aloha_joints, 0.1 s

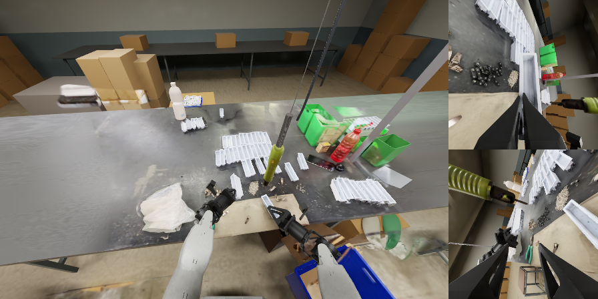R joints 28 -4 -5 116 -69 -43 9, 432 -140 165, 76 62 -19, 7 -36 -93, 54. L joints -11 4 -13 -107 71 32 -19, 537 17 141, 74 -55 -39, 8 -51 86, 4. Torso joints -42. Base. Camera 156 61 804, 71 0 -70, 0 -100 0
[-0.184, 0.066, -0.229, -1.864, 1.244, 0.551, -0.324, 0.04, 0.485, -0.062, -0.092, 2.033, -1.197, -0.745, 0.150, 0.60, -0.042, 0.000, 0.000, 0.000]

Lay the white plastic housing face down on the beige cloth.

[-0.254, 0.070, -0.202, -1.883, 1.316, 0.550, -0.201, 0.00, 0.474, -0.054, -0.105, 1.988, -1.293, -0.784, 0.160, 0.61, -0.042, 0.000, 0.000, 0.000]
